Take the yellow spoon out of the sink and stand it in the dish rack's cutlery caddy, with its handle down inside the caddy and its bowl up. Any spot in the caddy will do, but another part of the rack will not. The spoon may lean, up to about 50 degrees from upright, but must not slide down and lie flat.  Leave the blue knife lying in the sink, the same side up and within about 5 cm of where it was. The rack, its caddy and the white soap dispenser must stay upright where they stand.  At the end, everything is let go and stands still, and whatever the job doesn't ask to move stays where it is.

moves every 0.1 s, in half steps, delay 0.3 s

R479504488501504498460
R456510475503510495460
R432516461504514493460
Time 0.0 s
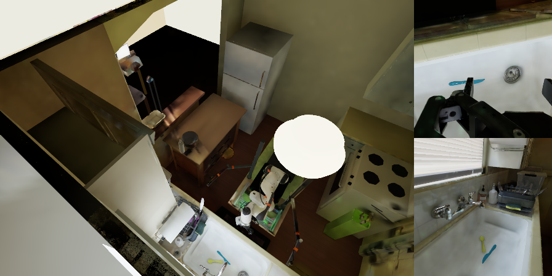C554 R591999351511597478570477432084e661933456

R414518452508518491460
R404520445510522490470
R422514454508518491479
R423516453507518490489
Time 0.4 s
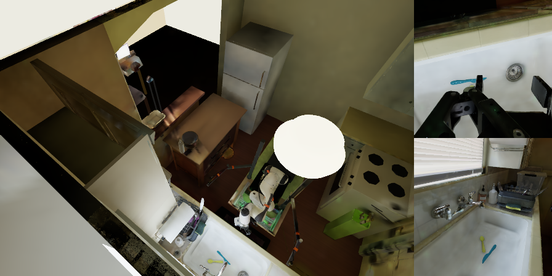C554 R584999347511597479566477428048e656928450

R421518449507518490500
R414520444505522489500
R429516455504518491500
R428522453507518490500
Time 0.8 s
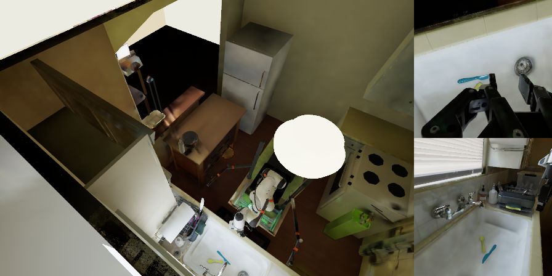C554 R575999343513598482560478423032e648922439

R423524450507520490500
R414528444507522490500
R429522455504518491500
R428528453506518492500
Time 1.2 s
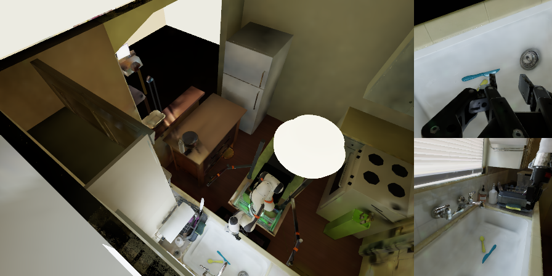C554 R566999337515597484554478418032e639919428

R424532451506518492500
R418536447506520492500
R434530455504518493500
R431536456506518492500
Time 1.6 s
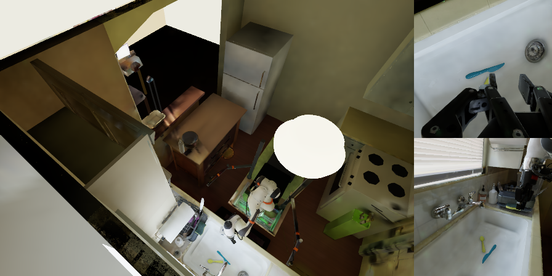C554 R556999331518597486546479414032e629919416

R428540453506520492500
R421544449506522492500
R434534458503518492500
R435540456506518492500
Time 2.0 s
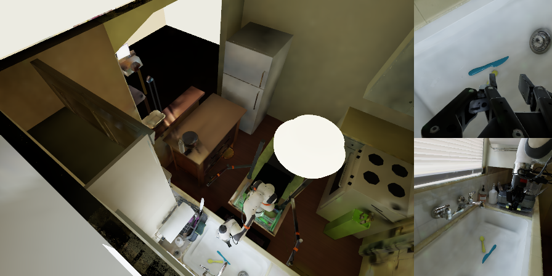C554 R548999327520597487539480410032e621920407

R435546456506520492500
R430552453507522490500
R444540462504516491500
R444546462505516489500
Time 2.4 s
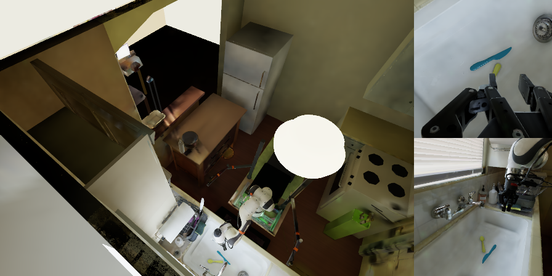C554 R540999322522597488532481407032e613924397

R445550460506518487500
R442558458508520488500
R453544466507516490500
R454552464507518490500
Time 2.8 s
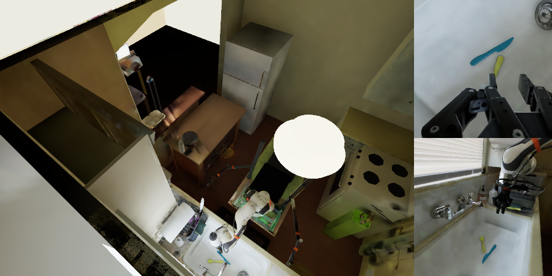C554 R531999317524596489523483404032e605931388

R455556462506520487500
R451564462506522487500
R461550469505516489500
R463558470505516489500
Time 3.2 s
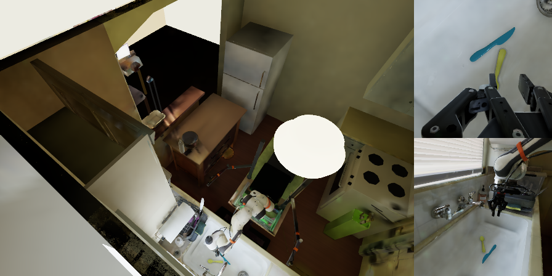C554 R526999313526596490515485402032e598938381

R465564466506518487500
R464572464506520487500
R471556468505516489500
R475564469505514489500
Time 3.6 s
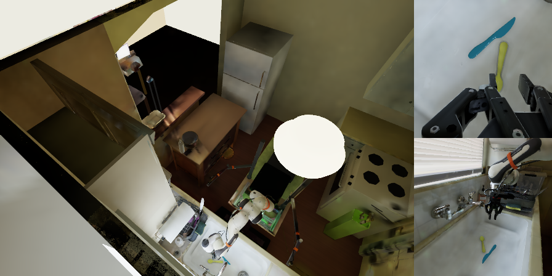C554 R521999310529595490507488401032e591946375

R480568469504514491500
R481572468502514489500
R485560473501512491500
R485554475500510493500
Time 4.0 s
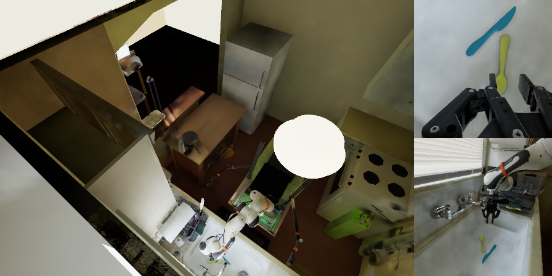C554 R518999307531595492501491400032e586955370

R489546478499508494500
R491538477498506496500
R493534478498506496500
R492528480497506498500
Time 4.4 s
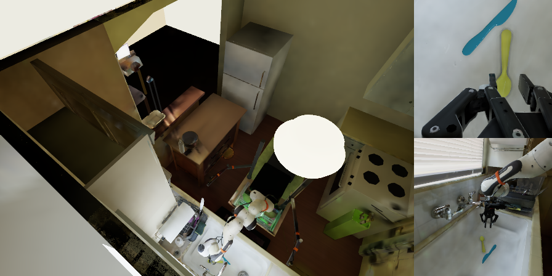C554 R517999306533594492499492400032e583962368

R491524482498506499500
R491520482497506501500
R491518482497506501500
R492518483496506499500
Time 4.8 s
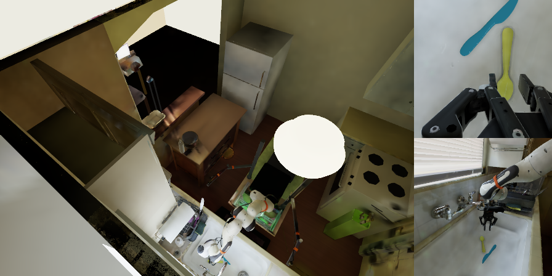C554 R517999305534594493499493400032e582966366

R492518483497506498500
R491512484497506498500
R491508484496506499500
R491502484497506501500
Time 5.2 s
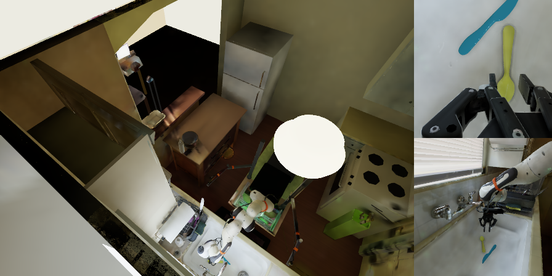C554 R517999305534594493499493400032e581968366

R493500486497506501500
R493498486
R493498486
R493500488
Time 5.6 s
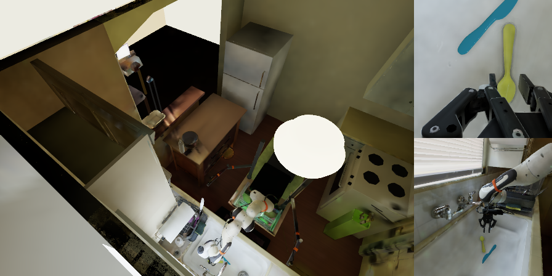C554 R517999305534594492498493400032e581969366

R496500492
R498502496
hold
hold
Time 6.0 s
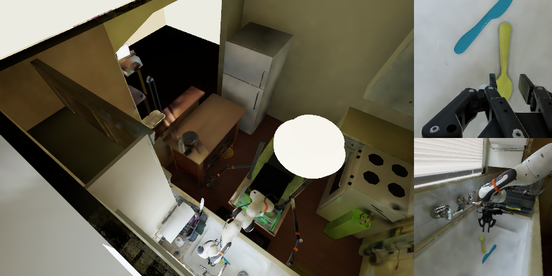C554 R516999303534594491496492400032e581969366

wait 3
R514524490498500499500
R528548480
R529552479498500496500
R527566482
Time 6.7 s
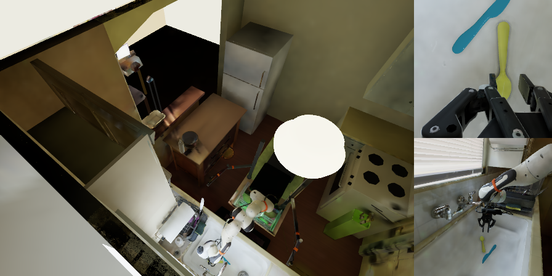C554 R516999302534594490496491400032e580970365

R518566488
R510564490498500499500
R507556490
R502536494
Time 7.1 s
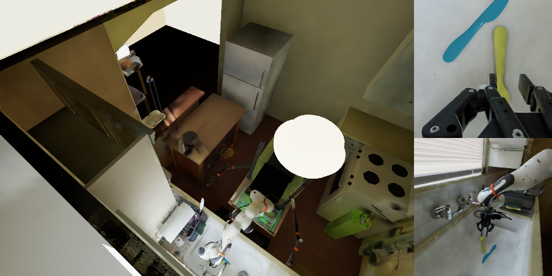C554 R521999299536593489495490401032e579975364

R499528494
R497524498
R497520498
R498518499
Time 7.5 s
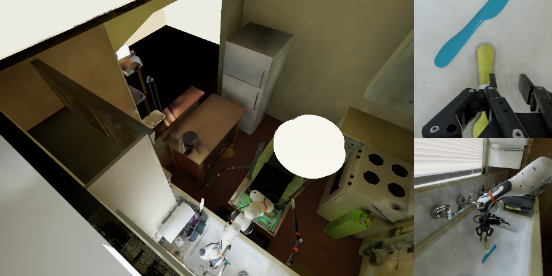C554 R522999299536593489494490401032e579979363

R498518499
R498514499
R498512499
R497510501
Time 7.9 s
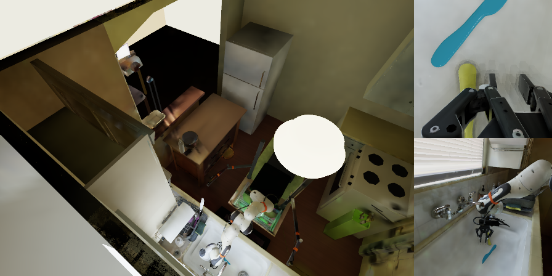C554 R522999298536593489494490401032e578981362

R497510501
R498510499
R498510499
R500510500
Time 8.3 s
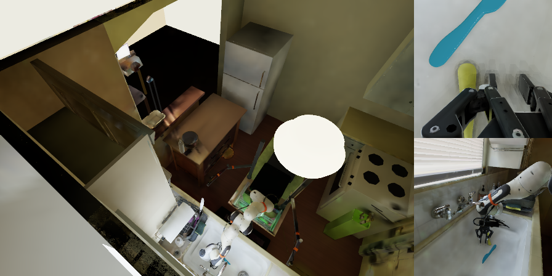C554 R522999298536593489494490401032e578983362

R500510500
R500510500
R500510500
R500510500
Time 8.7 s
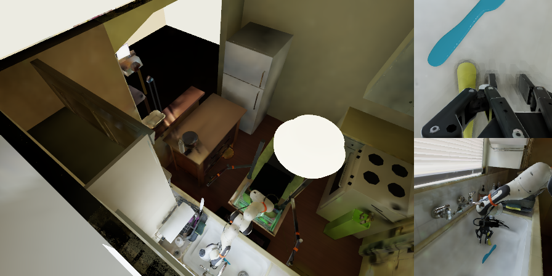C554 R521999298536593488494490401032e578983362

R501510503
R501510503
R501510503
R501510503
R501510503
R496488507
R490464510
R472446527503498507500
R459428542508498513500
R447430561514496519500
R441440576520494521500
R466458564518496517500
R477488559517496514500
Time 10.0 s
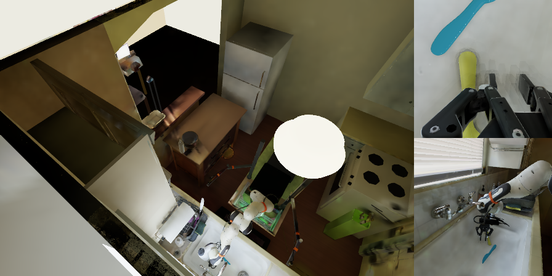C554 R515999300531594488493490401032e578981363

R483510554517498514500
R485518550517498511500
R492526540513498509500
R496526531512498508500
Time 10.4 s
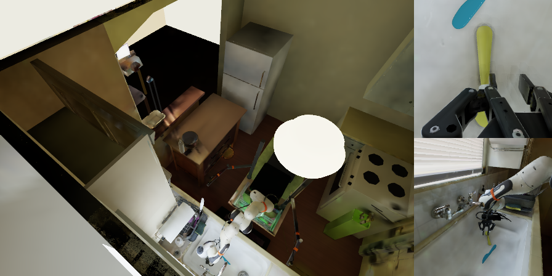C554 R508999306525597493495494400032e578979364

R499520523510498507500
R499516519509498504500
R499510516509498504500
R497504515509498504500
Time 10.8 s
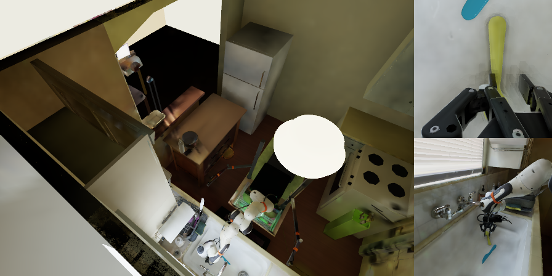C554 R507999309523597495495496400032e578981363

R494502513507498504500
R493502510507498504500
R493502510507498504500
R493504510507498504500
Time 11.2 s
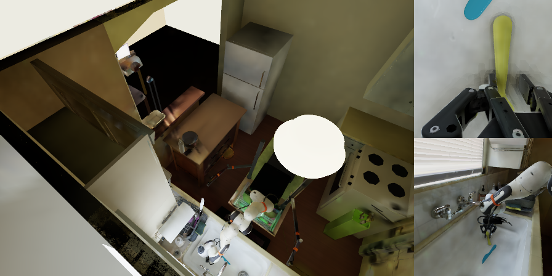C554 R508999310523597496495497400032e577982363

R493506510507498504500
R493508510507498504500
R493510510507498504500
R495512511507498504500
R495512511507498504500
R495512511507498504500
R495512511507498504500
R495512511507498504500
R495512511507498504500
R495512511507498504500
R495512511507498504500
R495512511507498504500
R495512511507498504469
R495512511507498504469
R495514511507498504471
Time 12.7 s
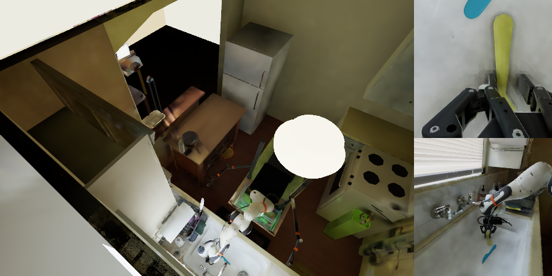C554 R507999310523597496495497400032e577982363

R499514509506498502481
R500508507505498503488e504504493
R500508507505498503488
R500508507505498503488
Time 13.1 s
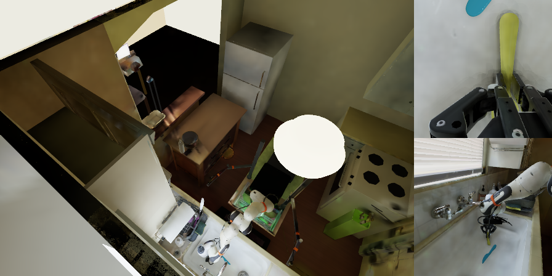C554 R507999311522597497495498400013e577982363

R500508507
R500508507
R500508507
R500508507
R499482509
R496456509
R492412512
R490370515
R491334520505502503490
R506358526506502499490
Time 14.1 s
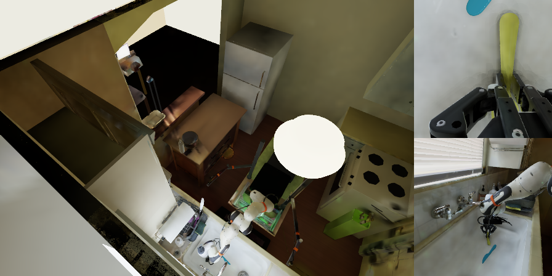C554 R506999311521598498496498400013e578980363

R517356536507504500490
R521360543513508513490
R520354550516512526490
R521346551518514534490
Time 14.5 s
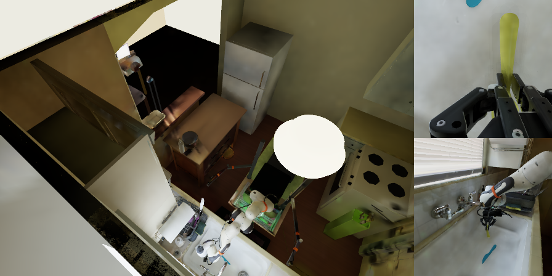C554 R500999310516599497496498400013e581972364

R526346551517516538490
R527350560516518540490
R526356566515518542490
R525362570514518541490
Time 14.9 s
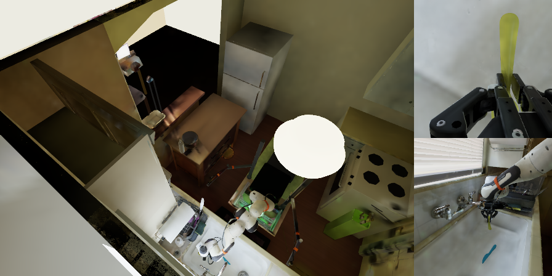C554 R497999313499600506490505401013e590959364

R523366573512518539490
R522370575512518539490
R519374576510518538490
R518380577510518538490
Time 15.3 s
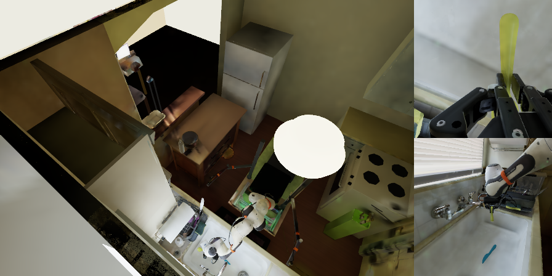C554 R494999318474595516480511403013e604947365

R515386578510518538490
R509392579510518538490e554440559
R505396578510518536490e547448556
R498402581510518536490
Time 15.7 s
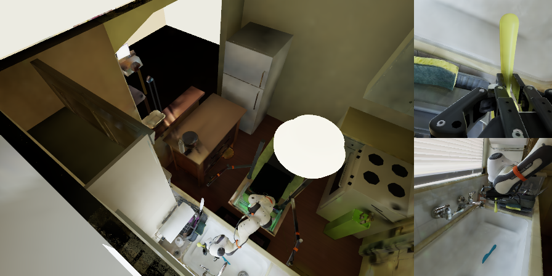C554 R491999326453584527469512406013e615939368

R493402585511518534490
R488406586512520535490
R480408586512522535490
R465416580514522536490
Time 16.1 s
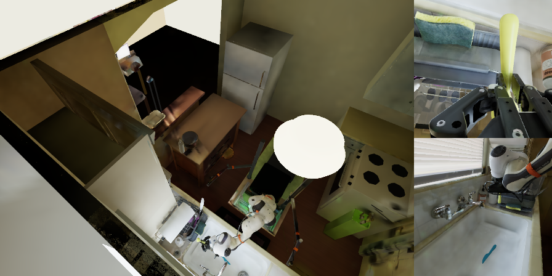C554 R487999333435568535460509409013e622935370

R448420576515522539490
R447440561515520535490
R454456543515518527490
R460472531513514521490
